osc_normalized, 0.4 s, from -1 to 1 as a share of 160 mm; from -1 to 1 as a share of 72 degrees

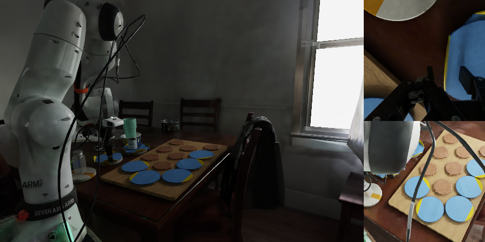R 344 362 40, 0 -1 -100, 45 89 -1, 42. Camera -123 -622 437, 69 69 -21, 70 -71 -4

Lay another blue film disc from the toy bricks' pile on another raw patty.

[0.000, -0.003, 0.003, 0.000, 0.000, 0.000, 0.07]
